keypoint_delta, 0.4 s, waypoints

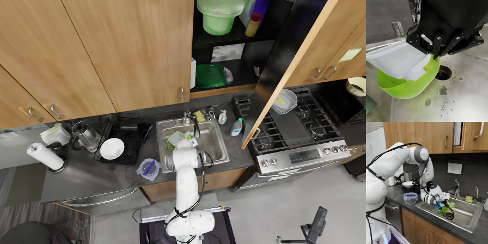R 34 1489 761, 4 81 58, 95 16 -29, 6. Camera 1576, 0 84 55, 100 0 0

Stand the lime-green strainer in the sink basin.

R494503492502504495491502499
